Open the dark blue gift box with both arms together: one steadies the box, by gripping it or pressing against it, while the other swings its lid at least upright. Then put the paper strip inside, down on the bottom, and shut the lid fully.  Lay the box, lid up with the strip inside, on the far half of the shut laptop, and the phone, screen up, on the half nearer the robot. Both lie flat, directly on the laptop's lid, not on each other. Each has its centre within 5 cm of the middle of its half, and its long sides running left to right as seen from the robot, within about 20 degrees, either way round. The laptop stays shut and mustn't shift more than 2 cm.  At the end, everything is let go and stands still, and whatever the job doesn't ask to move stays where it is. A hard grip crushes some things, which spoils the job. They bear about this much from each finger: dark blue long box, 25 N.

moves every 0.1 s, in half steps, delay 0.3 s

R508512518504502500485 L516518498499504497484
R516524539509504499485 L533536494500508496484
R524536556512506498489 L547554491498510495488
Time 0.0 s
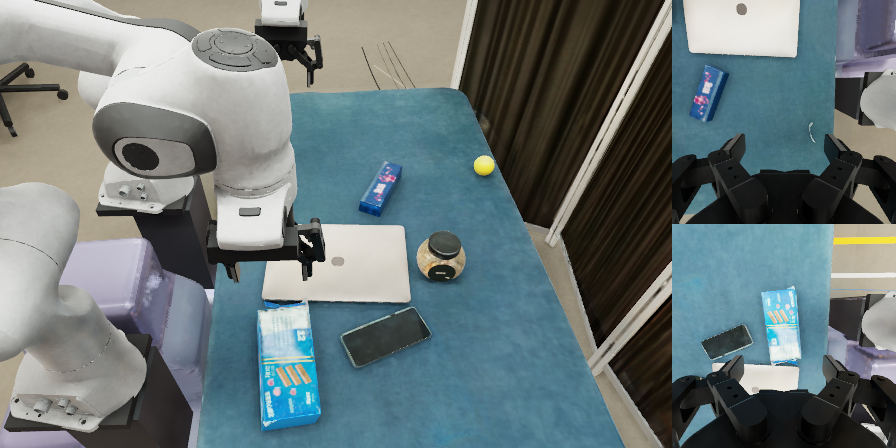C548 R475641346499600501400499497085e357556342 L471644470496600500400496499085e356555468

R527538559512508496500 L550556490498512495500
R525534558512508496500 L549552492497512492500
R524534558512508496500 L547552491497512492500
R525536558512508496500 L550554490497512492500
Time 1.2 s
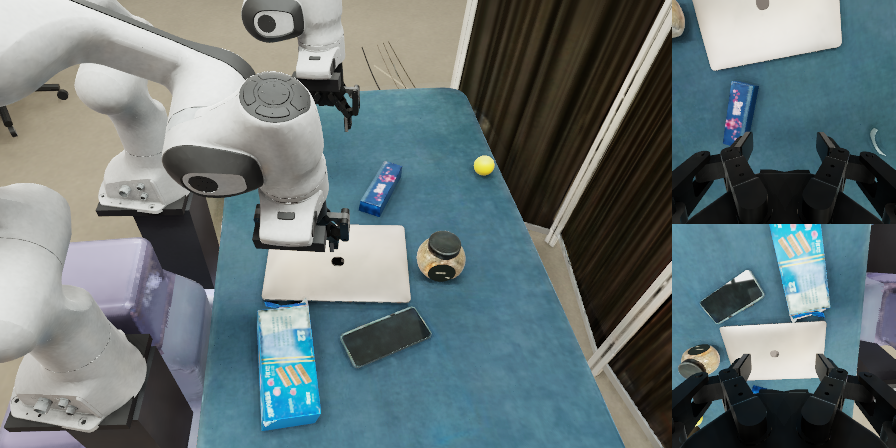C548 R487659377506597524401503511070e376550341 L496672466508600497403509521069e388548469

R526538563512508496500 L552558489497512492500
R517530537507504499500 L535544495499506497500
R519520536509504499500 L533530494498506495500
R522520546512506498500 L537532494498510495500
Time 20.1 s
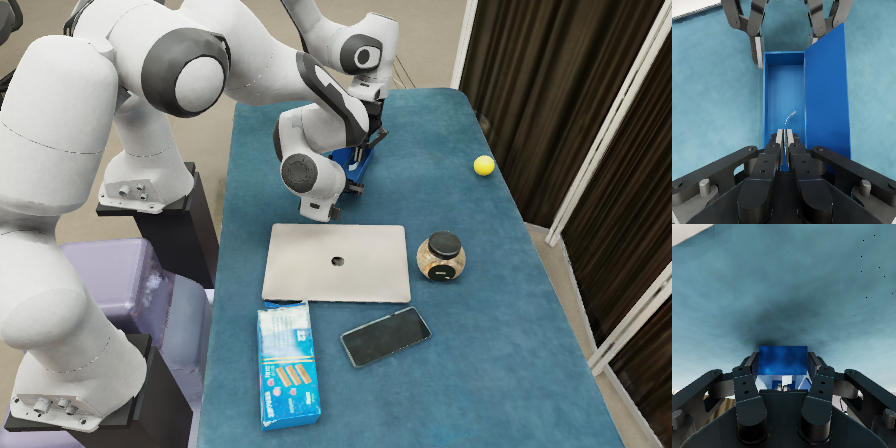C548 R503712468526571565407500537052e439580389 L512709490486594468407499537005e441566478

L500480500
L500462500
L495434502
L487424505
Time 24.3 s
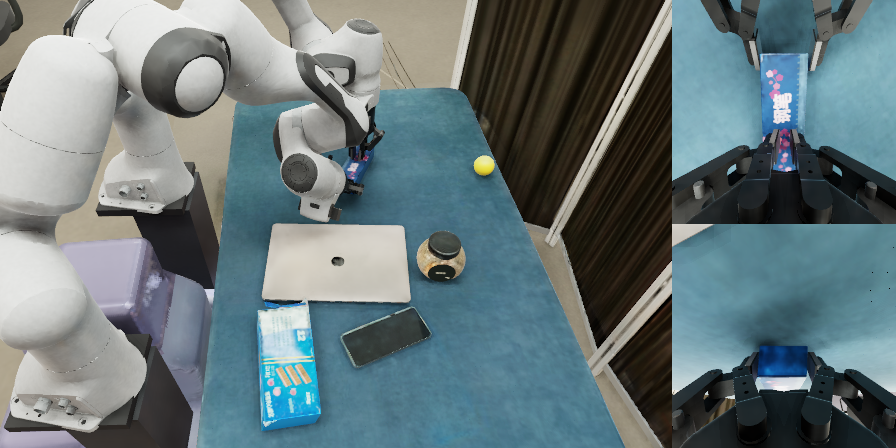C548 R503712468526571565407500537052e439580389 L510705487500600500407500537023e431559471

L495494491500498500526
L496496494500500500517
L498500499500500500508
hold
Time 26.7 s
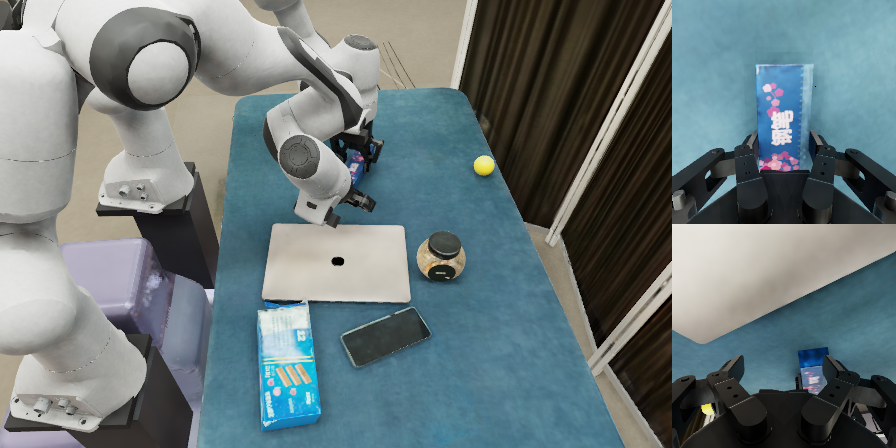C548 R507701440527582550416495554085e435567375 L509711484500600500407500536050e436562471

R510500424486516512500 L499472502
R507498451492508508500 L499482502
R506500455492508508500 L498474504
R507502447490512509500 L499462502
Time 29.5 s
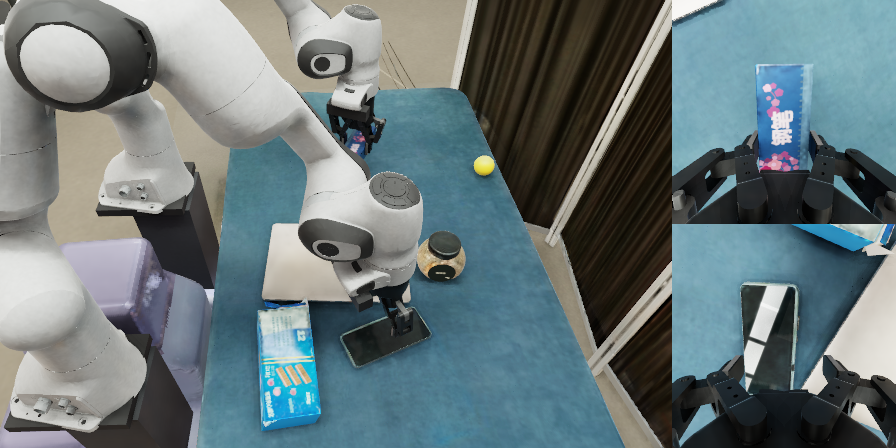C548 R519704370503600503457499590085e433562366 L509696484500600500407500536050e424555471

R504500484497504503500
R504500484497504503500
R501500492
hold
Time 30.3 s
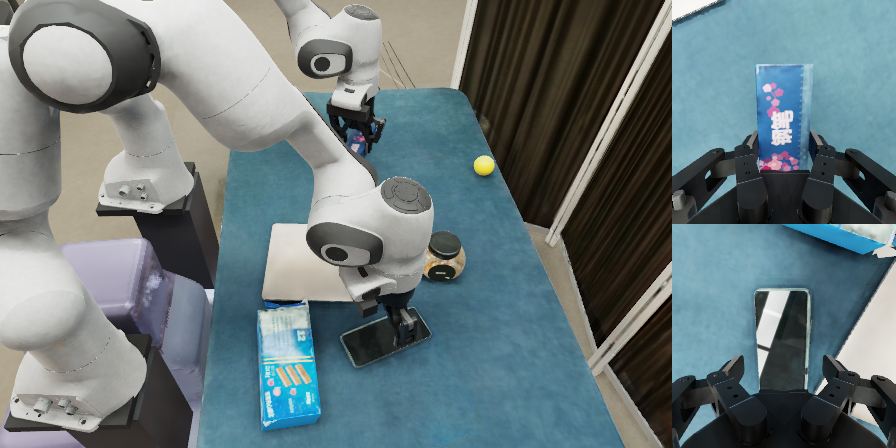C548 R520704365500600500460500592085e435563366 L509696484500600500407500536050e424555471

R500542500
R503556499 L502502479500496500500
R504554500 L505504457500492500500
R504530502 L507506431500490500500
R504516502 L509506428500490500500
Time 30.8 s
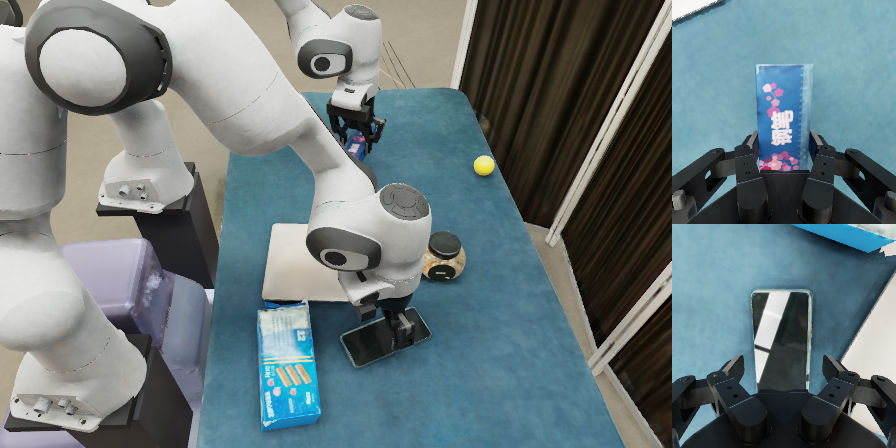C548 R520709365499600500460500592085e437565368 L509696484500600500407500536050e424555471

R504508502 L508506434501490498500
R504506502501500498460 L509506437501488498500
R503504499500500500460 L509506432500488500500
R502500501500500500460 L508506430500488500500
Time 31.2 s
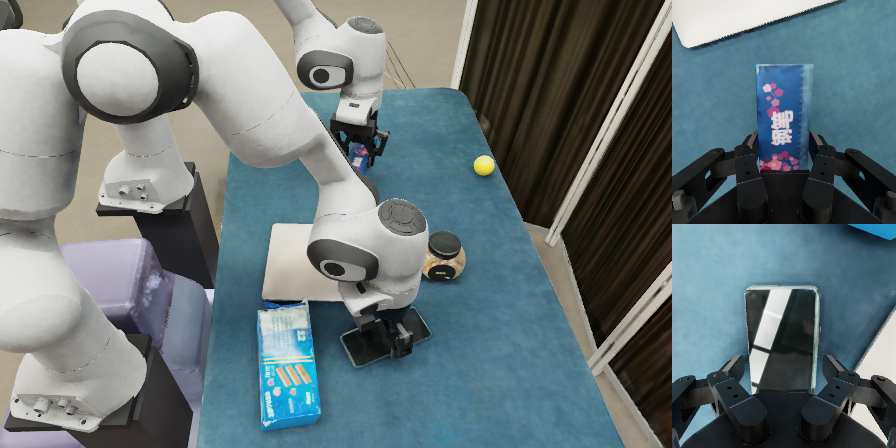C548 R520715365500600500460500592085e441569370 L511697469500600500404500528050e425556467

R502498501500500500460 L508506430500488500500
R500500500500500500460 L507506431500488500500
R500500500500500500460 L509506432500488500500
R500492500 L509506432500488500500
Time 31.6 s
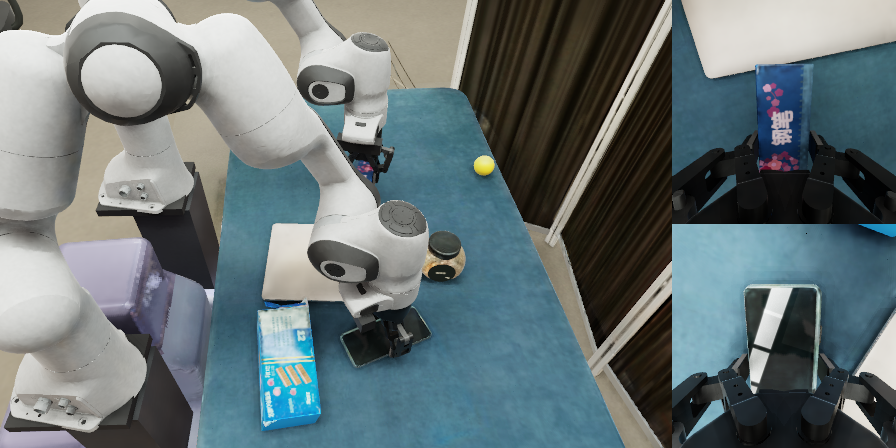C548 R520716365500600500460500592071e442569370 L512698455500600500402500519050e427557463

R500484500 L507506431500488500500
R500476500 L509506432500488500500
R500468500 L510506430500488500500
R498462499 L510508430500488500500
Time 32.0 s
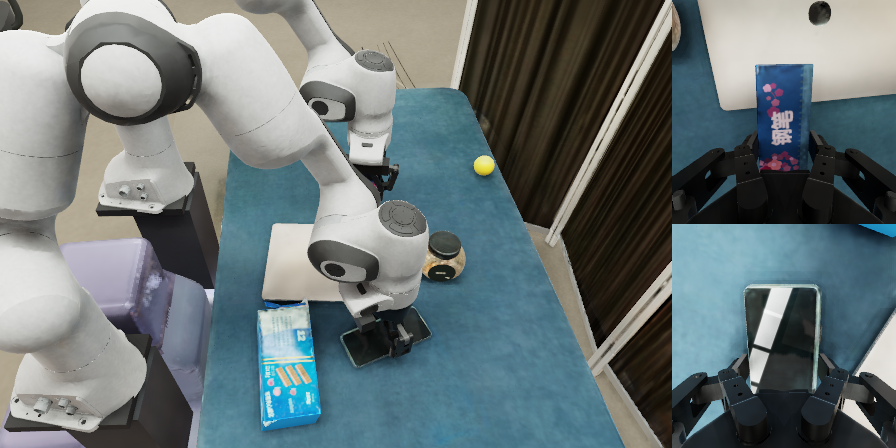C548 R520715365500600500460500592071e441569370 L513699442500600500401500512050e429558459

R498460499 L507506431500490500500
R496466500 L507508431502490501500
R496474498 L509508432500488500500
R498480499 L508510440500490500500
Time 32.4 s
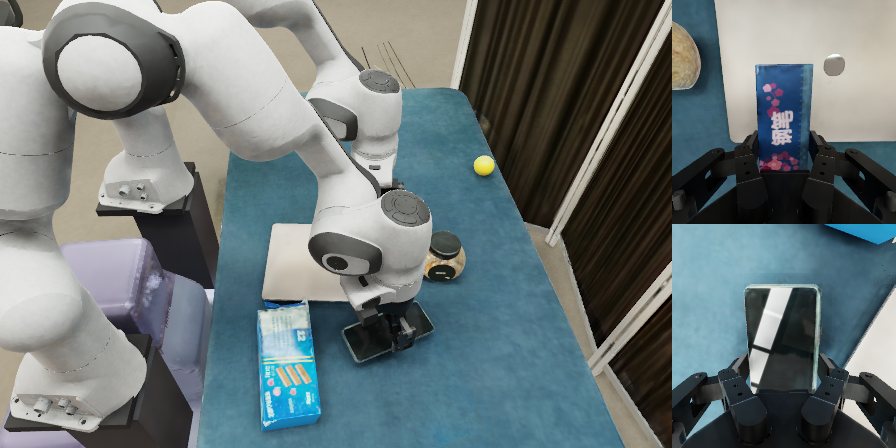C548 R521708365500600500460500592071e438566368 L515701426500600500400500502050e432561453

R497486501 L504524465500494500500
R497494501 L502538486
L503534497
L504522500
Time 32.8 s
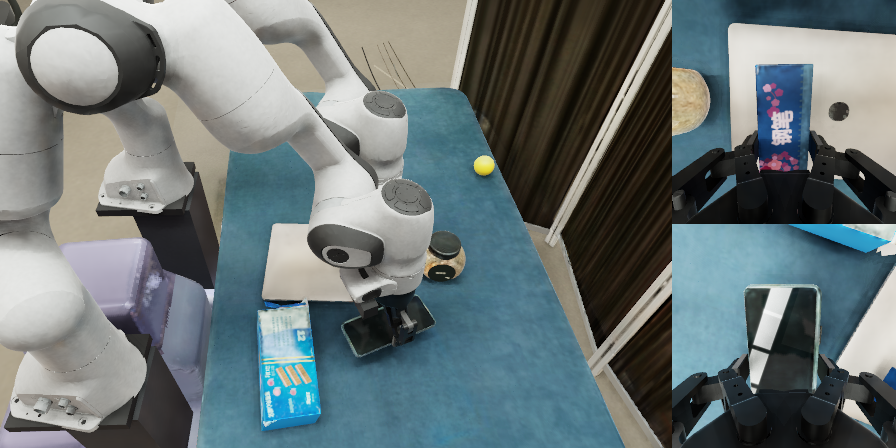C548 R521705365500600500460500592071e435563367 L516703415500600500400500496050e435564449

L503502499498500499516
L501500498498500499516
L500500500500500500513
hold
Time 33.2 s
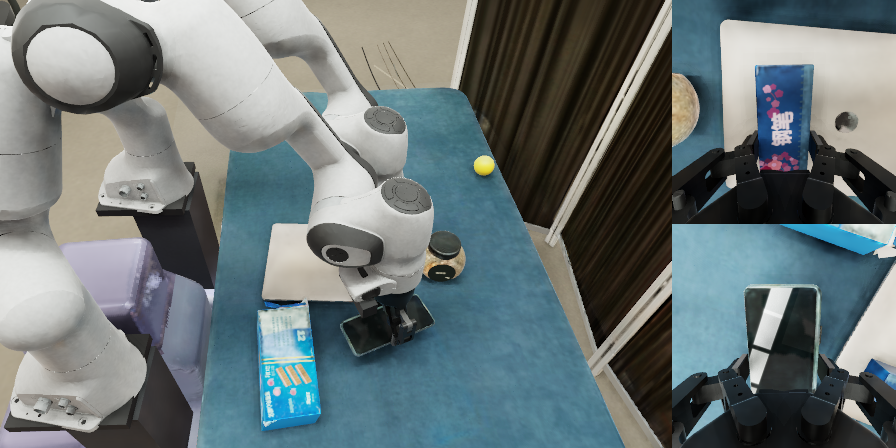C548 R520704365499600500460500592071e435563366 L516708414500600501400500495052e438566447

L500484500
L500466500
L498450504
L495452507
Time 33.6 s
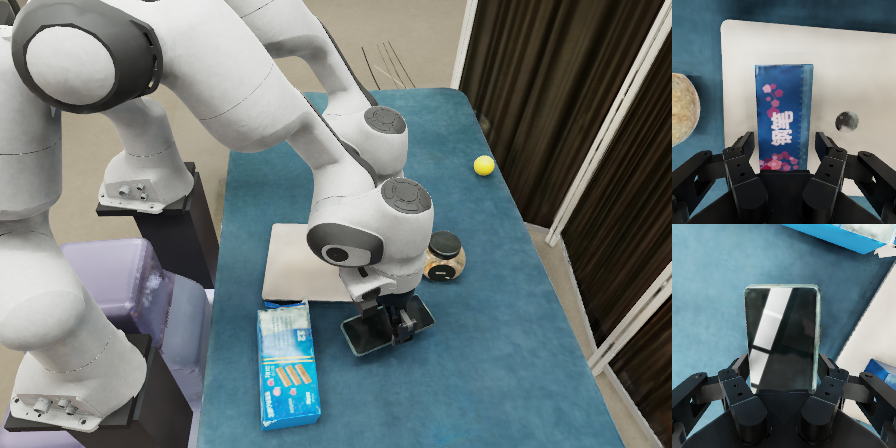C548 R520704365500600500460500592071e435563366 L517708414500600500400500495066e437566447

L494466508
L495476507
L498482506
L499484508
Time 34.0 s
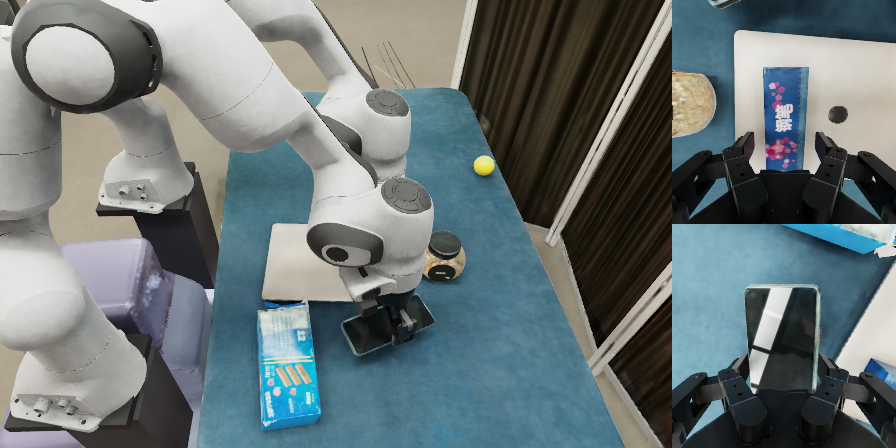C548 R520704365500600500460500592071e435563366 L517698414500600500400500495066e433562449

L498486510
L495488511
L496486509
L496486509
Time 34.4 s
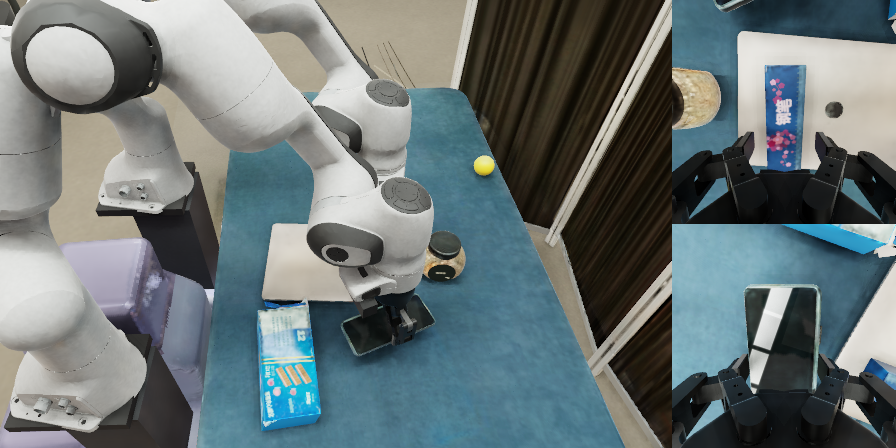C548 R520704365500600500460500592071e435563366 L517695415500600501400500495066e431561451

L497488507
L498494506
L497498503
hold
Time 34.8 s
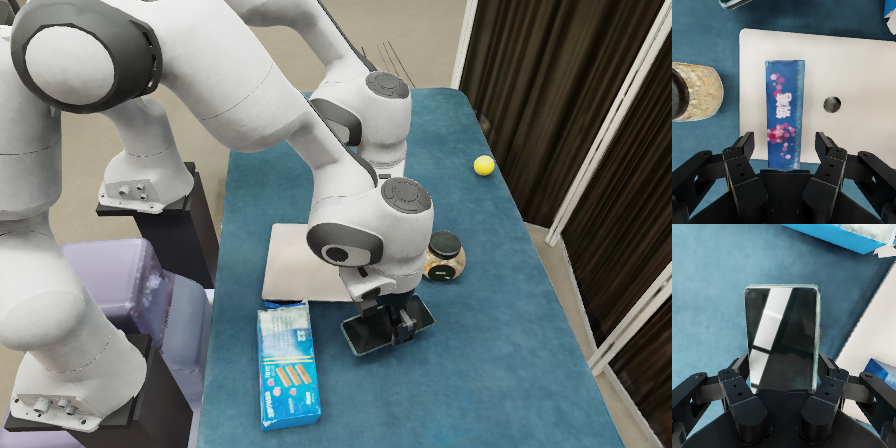C548 R520704365500600500460500592071e435563366 L517693417500600501400500495066e430560452

hold
R492490510500492500490 L493492521
R483482521500484500490 L489484541
R472474531500478500490 L483476562
R466474534500474500490 L480474568
R469478528500476500490 L480478559
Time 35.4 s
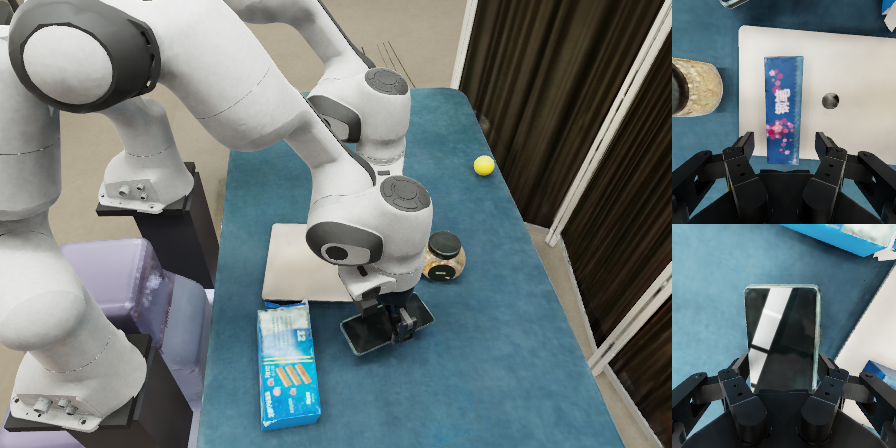C548 R519703367500600500455500589071e433562366 L516692421500600501400500495066e427558454

R467482532500476500490 L482478558
R465486537500472500490 L482476560
R467490536500476500490 L483478556
R465492542502474501490 L486484544
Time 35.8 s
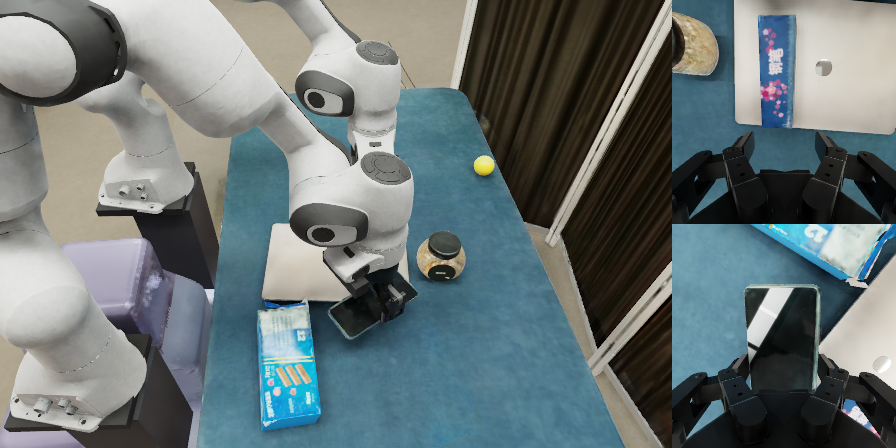C548 R512698374500600499439500580071e427557363 L512687433500600501400500495066e421554459

R461494542500468500490 L489488530
R468496534500478500490 L492494518
R467498536501480498490 L496496509
R464502539501472498490
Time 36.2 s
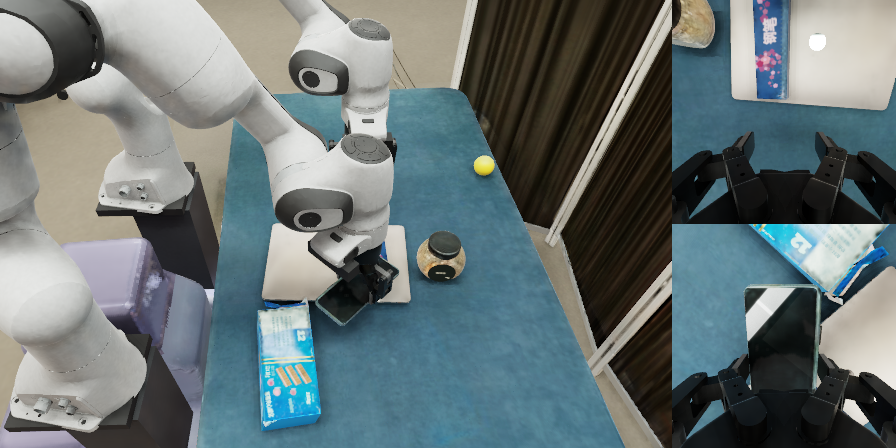C548 R504696383499600500424500565071e422555361 L510683443500600501400500495066e416552462

R467500538500478500490
R466500540500478500490
R469500539500470500490
R467500536502478501490
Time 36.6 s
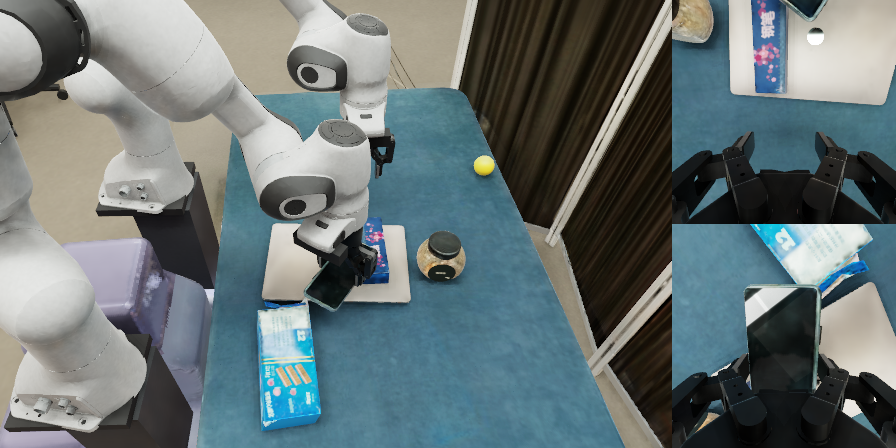C548 R496696391500600500414500551071e418554360 L509682444500600500400500495066e415552463

R463504541502478501490
R466506540501470498490
R472504536501478498490
R470510535500478500490
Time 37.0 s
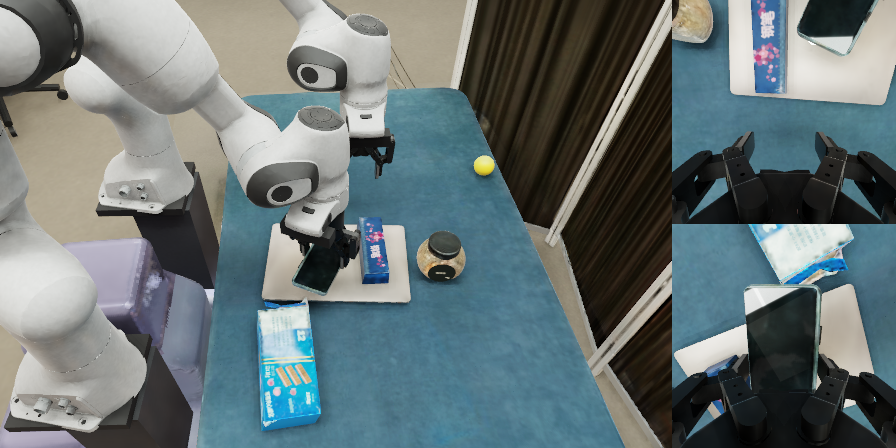C548 R490696398500600500406500535071e416553361 L509683444500600500400500495066e415552463

R471516533500468500490
R463540541500464500490
R469558539500466500490
R489544515500480500490
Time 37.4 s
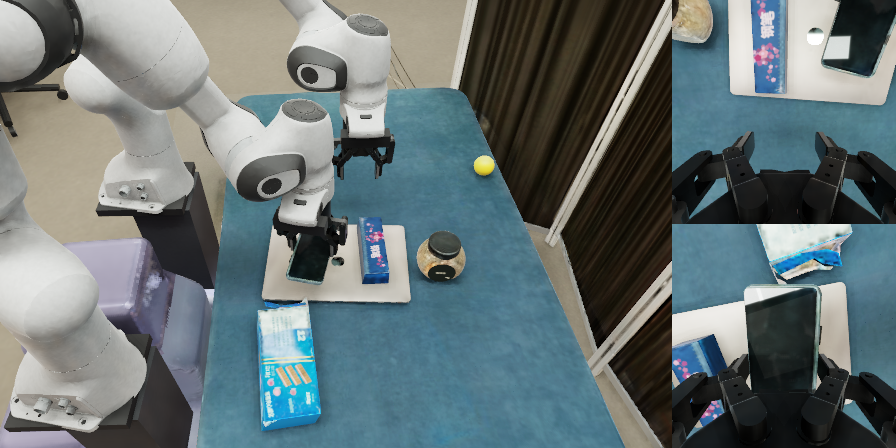C548 R483698406500600499401500514071e416554363 L509683444500600500400500495066e415552463

R503536508502492501490
R502536505502494501490
R498542504
R500532504
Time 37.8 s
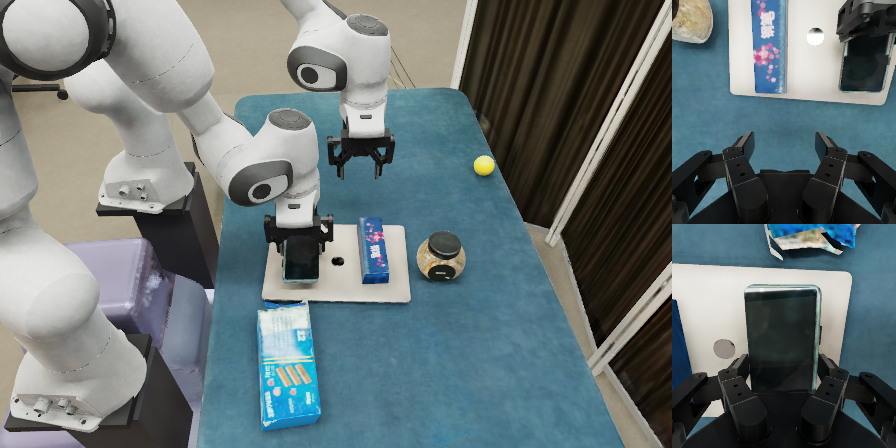C548 R479706411500600499400500498071e419557371 L509683444500600500400500495066e415552463

R504506506503500499514
R504500502502500501514
R500502500500500500514
R499502502500500500508
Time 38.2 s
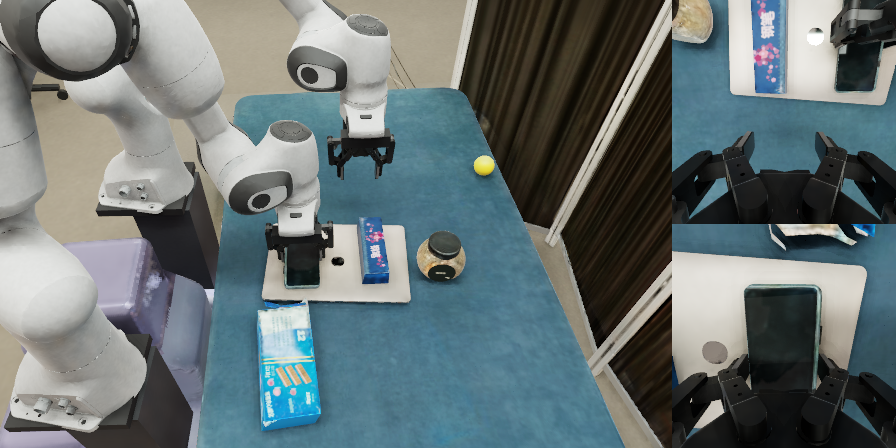C548 R479712411500600499400500496071e422559374 L509683444500600500400500495066e415552463

R499480502
R500458500
R498440499
R497444497
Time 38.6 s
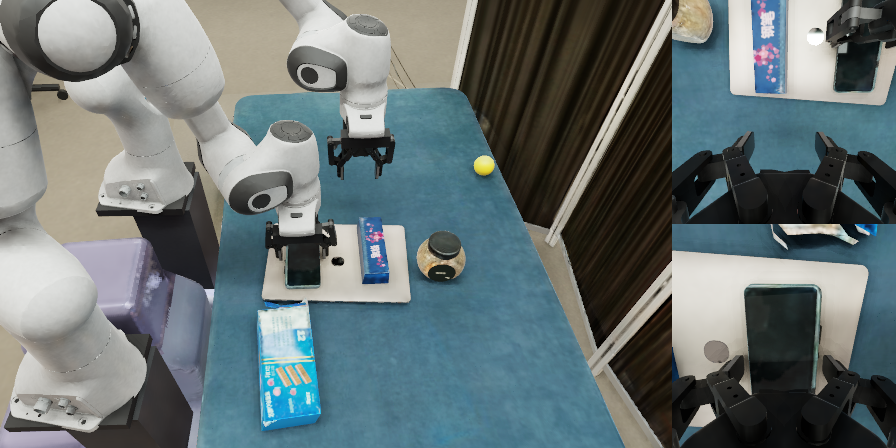C548 R479712411501600500400501496085e421558373 L509683444500600500400500495066e415552463

R497460497
R499470497
R498476499
R498486499
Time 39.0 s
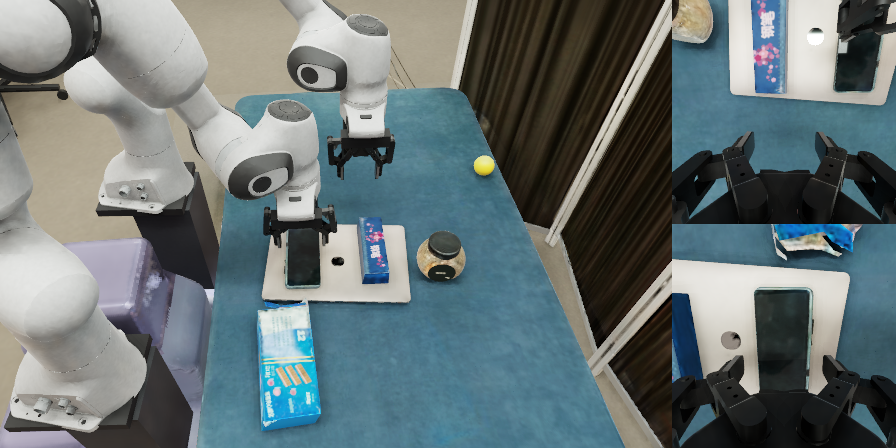C548 R479700411501600500400501496085e415554365 L509683444500600500400500495066e415552463

R498490499
R500490500
R500484500
R501484498
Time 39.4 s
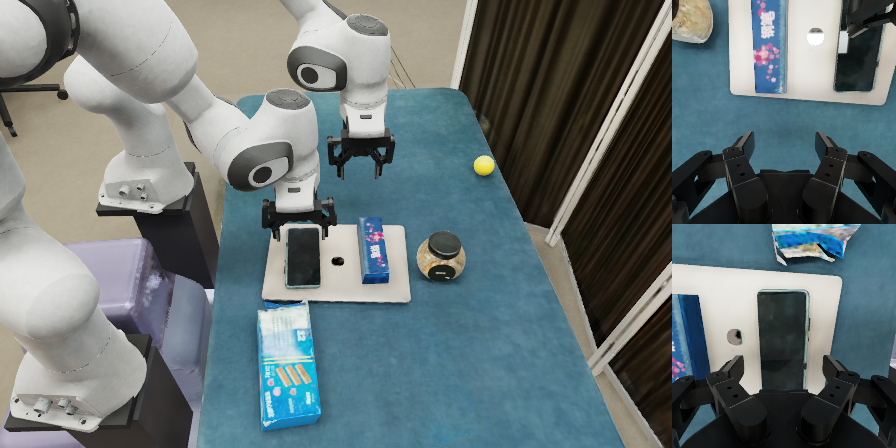C548 R479697411501600500400501496085e413552361 L509683444500600500400500495066e415552463

R501486498
R500488500
R500492500
hold
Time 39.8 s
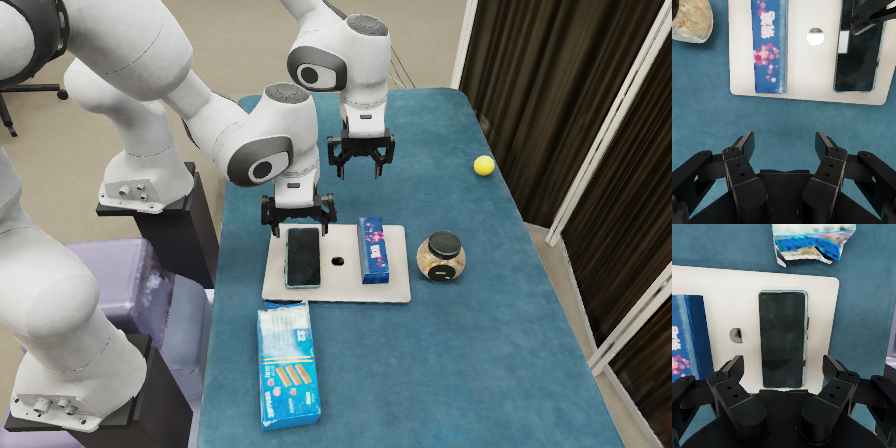C548 R479694411501600500400501496085e412551360 L509683444500600500400500495066e415552463

hold
hold
hold
hold
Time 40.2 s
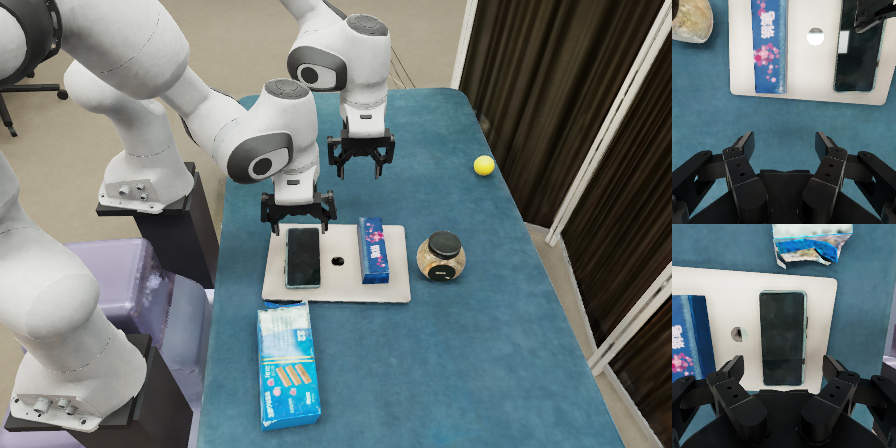C548 R479692411501600500400501496085e411551359 L509683444500600500400500495066e415552463

hold
hold
hold
hold
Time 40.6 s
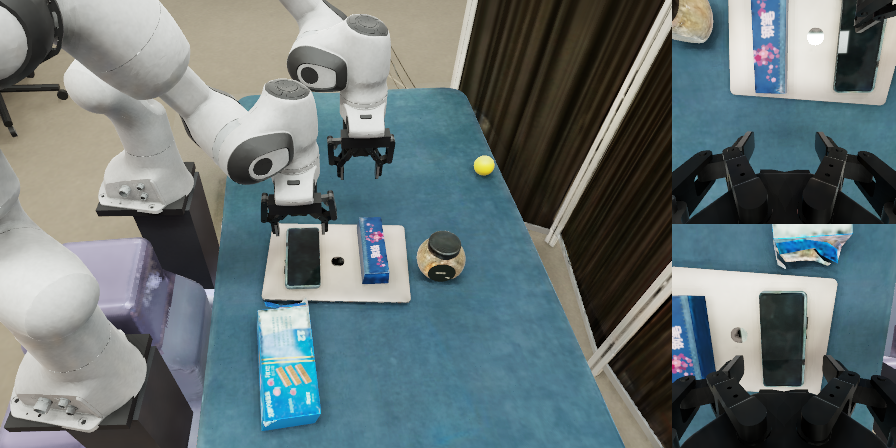C548 R479692411501600500400501496085e411551359 L509683444500600500400500495066e415552463

hold
hold
hold
hold
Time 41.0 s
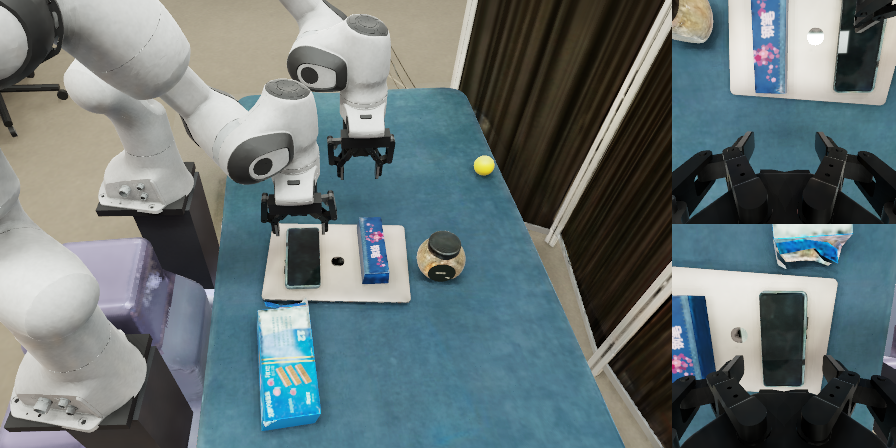C548 R479692411500600500400500496085e411551359 L509683444500600500400500495066e415552463

hold
hold
hold
hold
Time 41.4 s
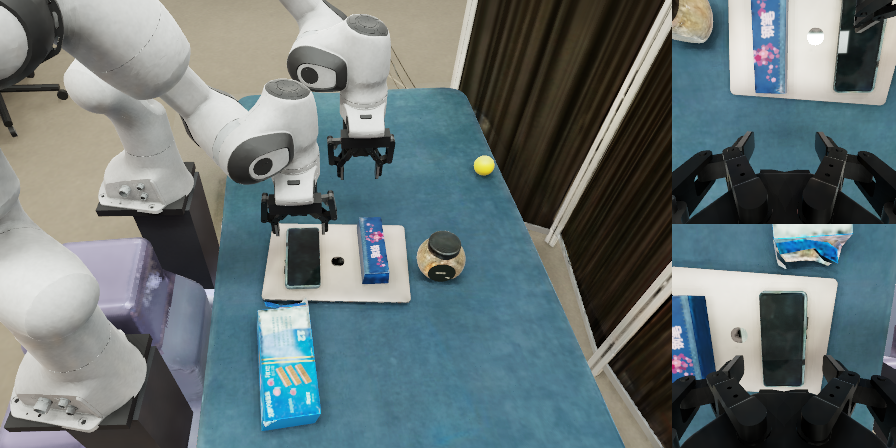C548 R479692411500600500400500496085e411551359 L509683444500600500400500495066e415552463

done
